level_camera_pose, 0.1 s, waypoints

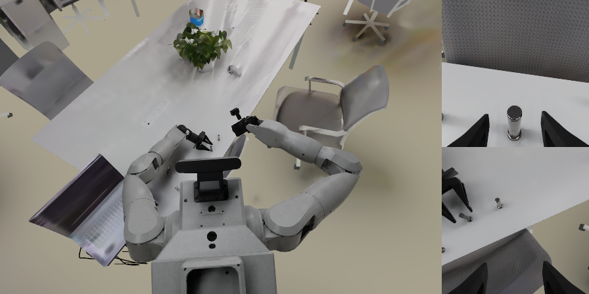R 72 1098 726, -32 83 45, 82 0 57, 47. L -93 1312 725, 85 43 -32, -35 -1 -94, 45. Camera 1362, -1 88 48, 100 2 0
R518775431468583545582500557047 L477828431585543468465499406045

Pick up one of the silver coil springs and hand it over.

R518774432468583545582500557047 L474817432584544469465501406047
